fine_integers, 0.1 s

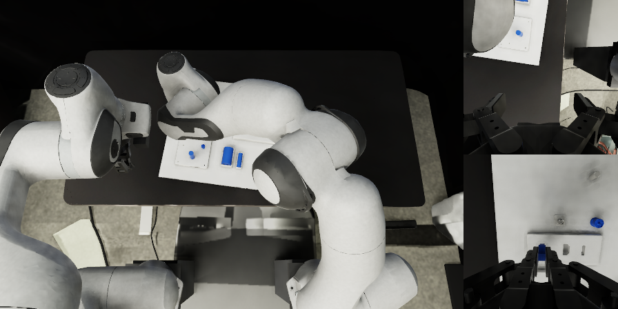R 529 155 61, 0 -1 -100, -14 -99 1, 9. L 329 255 327, 0 -1 -100, -100 -2 0, 85. Camera 62 6 1108, 31 0 -95, 0 -100 0
52948,15524,6133,31287,-2182,-24,918,32910,25461,32750,22369,-22031,104,8493

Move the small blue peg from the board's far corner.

52493,15536,5755,31292,-2191,-2,0,32910,25461,32750,22369,-22032,104,8494
